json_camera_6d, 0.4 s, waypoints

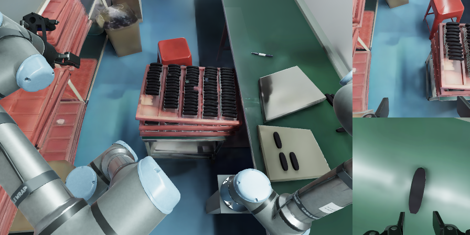R 846 34 953, 1 48 88, 32 83 -46, 39. L -396 -186 713, 2 4 100, 100 1 -2, 88. Camera 936, -1 -48 -88
{"right": {"position": [0.846, 0.034, 0.953], "rotation": [0.949, -0.279, 0.147, 0.316, 0.831, -0.459], "gripper": 0.039}, "left": {"position": [-0.396, -0.186, 0.713], "rotation": [0.006, -0.999, 0.036, 1.000, 0.005, -0.022], "gripper": 0.088}}

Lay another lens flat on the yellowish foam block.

{"right": {"position": [0.868, 0.058, 1.011], "rotation": [0.990, -0.127, 0.064, 0.142, 0.868, -0.477], "gripper": 0.040}, "left": {"position": [-0.396, -0.186, 0.713], "rotation": [0.006, -0.999, 0.036, 1.000, 0.005, -0.022], "gripper": 0.088}}
